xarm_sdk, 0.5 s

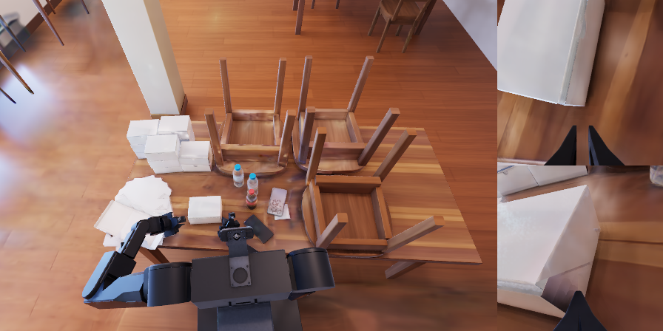R 395 87 35, 85 37 -37, 24 -91 -35, 0. L 367 280 89, 36 -53 -77, -93 -17 -31, 9. Camera -180 -24 1324, 57 -3 -82, -8 -100 -2
right.set_servo_cartesian([394.6, 87.0, 35.2, -137.1, -59.5, -23.9])
right.set_gripper_position(0)
left.set_servo_cartesian([367.1, 280.4, 88.9, -157.8, -33.6, -92.2])
left.set_gripper_position(78)

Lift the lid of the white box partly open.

right.set_servo_cartesian([394.3, 86.9, 34.8, -136.8, -59.5, -24.5])
left.set_servo_cartesian([457.7, 281.6, 58.8, -177.6, -33.6, -73.6])
left.set_gripper_position(0)
